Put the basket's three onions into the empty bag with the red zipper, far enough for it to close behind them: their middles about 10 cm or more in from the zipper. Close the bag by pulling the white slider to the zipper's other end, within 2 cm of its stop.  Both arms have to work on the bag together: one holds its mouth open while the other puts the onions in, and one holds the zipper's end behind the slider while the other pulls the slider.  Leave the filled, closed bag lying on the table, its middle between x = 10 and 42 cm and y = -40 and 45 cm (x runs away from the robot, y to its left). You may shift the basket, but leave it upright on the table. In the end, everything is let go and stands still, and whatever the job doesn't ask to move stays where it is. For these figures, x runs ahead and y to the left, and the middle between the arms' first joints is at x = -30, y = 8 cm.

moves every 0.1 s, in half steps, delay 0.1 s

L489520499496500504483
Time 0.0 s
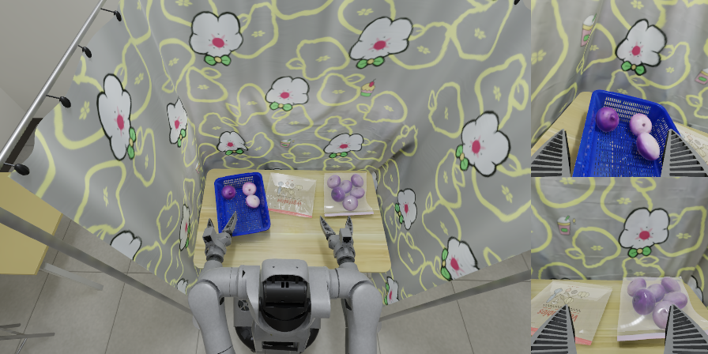C558 R572804385501537593600499500119e550760224 L442806388502538592595470511119e455762225

L478540500491498509483
L469562500486498515466e443526512
L463572502484498519474e428530515
L474562503486500515475
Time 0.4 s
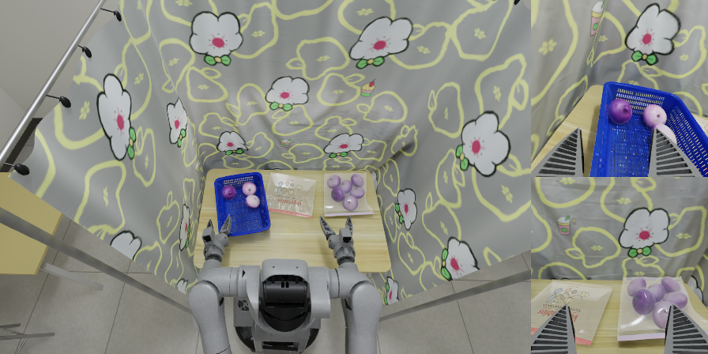C558 R572804385501537593600499500119e550760224 L436815387497545589596478514078e451764227

L479546503490500511489
L487524500495500506495e474508507
L496510500e479500501
hold
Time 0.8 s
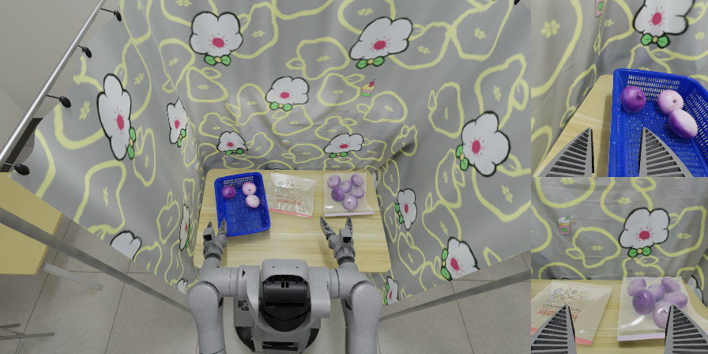C558 R572804385501537593600499500119e550760224 L433822388494549587598485516059e444768229

hold
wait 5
L497520510496500498495
L496540521492500498495
L495548529492500498494
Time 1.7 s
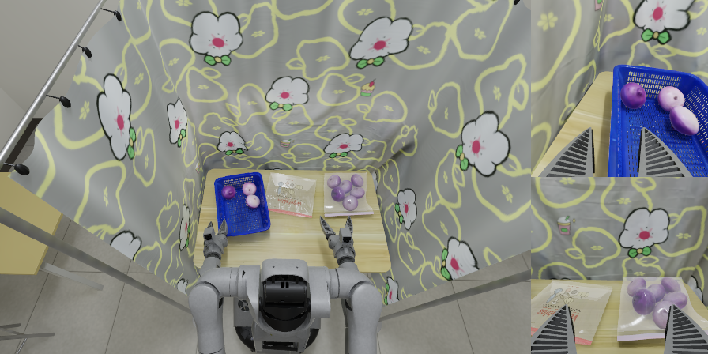C558 R572804385501537593600499500119e550760224 L433826389494552585598485516056e442771231

L496546531492502498494e473546545
L496540527496502500494e474532534
L496532522499502502494
L496516513502500501494
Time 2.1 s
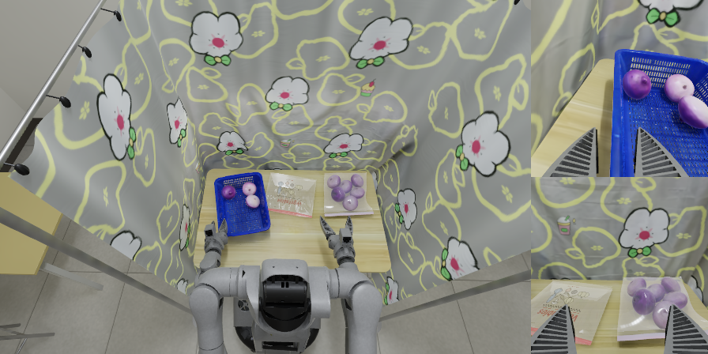C558 R572804385501537593600499500119e550760224 L432836393495556583598485516046e439779239

L496500507502500501494
L498494504502500501494
L499496502502500501494
L499496502502500501494
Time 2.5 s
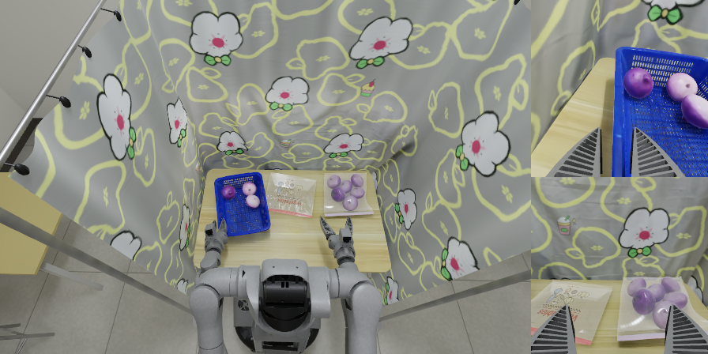C558 R572804385501537593600499500119e550760224 L432837395495556583598485516036e438780240

L497498501500500500494
L500500500500500500494
L502498501500500500494
L501496503500500500494
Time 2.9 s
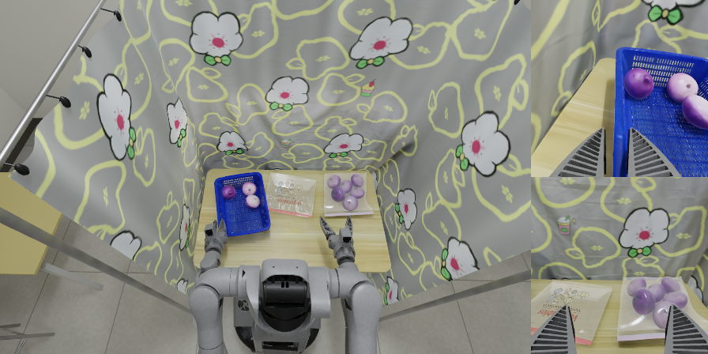C558 R572804385501537593600499500119e550760224 L432837395495556583598485516026e439780240

L499498502500500500494
L497498501500500500494
L500500500500500500494
L502500501500500500494
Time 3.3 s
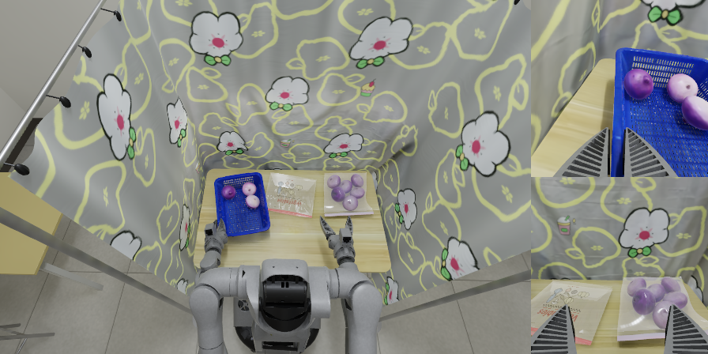C558 R572804385501537593600499500119e550760224 L432837395495555583598485516016e439780240

L502500501500500500494
L500500500500500500495
L498500499500500500495
L498500499500500500507
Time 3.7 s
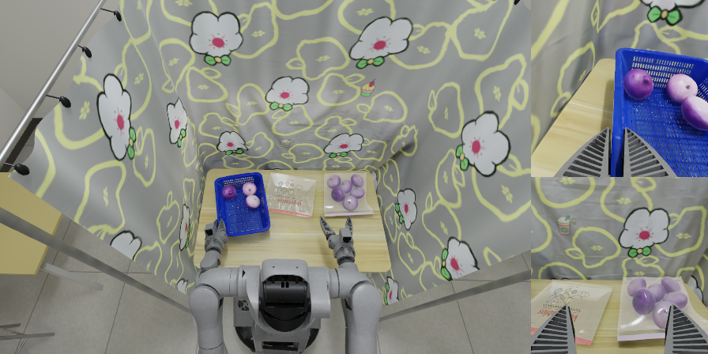C558 R572804385501537593600499500119e550760224 L432837395495555583598485516015e439780240

hold
hold
hold
R484520510490494524486 L489498513
R469538518480488550486 L480498526
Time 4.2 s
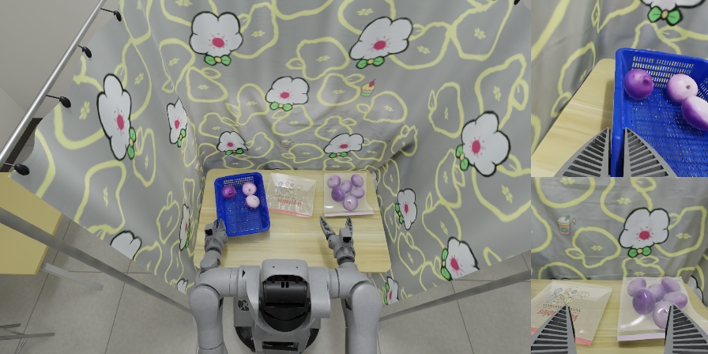C558 R571806385498538592600503501115e550763226 L431836395495555583598485516015e438780241

R464538527476486557480 L479498534500498500500
R462534532478486558487e537652655 L477498538
R458534535477484560479e552630669 L471500541500496500500
R463536535478484558486 L470500543
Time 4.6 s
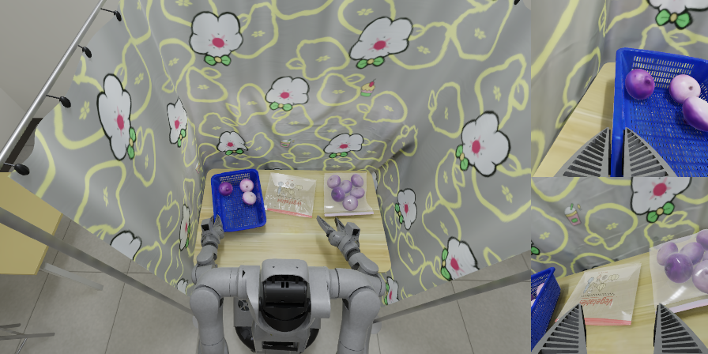C558 R564815388471548583590543506086e555787247 L426836401494556583597485517015e437786247

R463534535478484558480 L471500541
R466538532476486557487e621522567 L473500540502498501500
R469552527471488559480e607510555 L477500538
R468558529470492561487e574508562 L476500535
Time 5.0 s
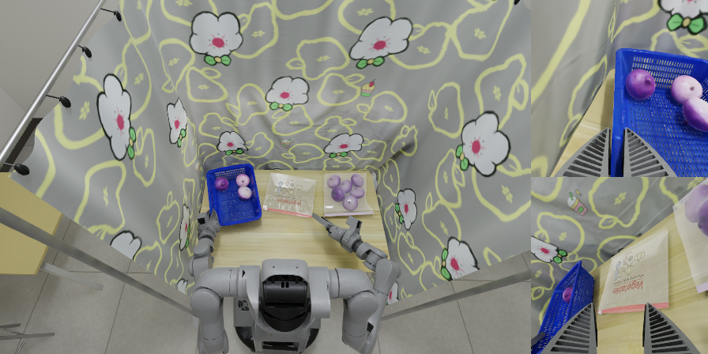C558 R554822393443542570563577505057e568799268 L420836409492555583597486519015e435791255

R460568536471512550486 L487500522
R439572541469530545492 L499500511
R422570540468538547487e406500478 L504500502499500497530
R421568539468538547491e412490470 L504502500499500497530
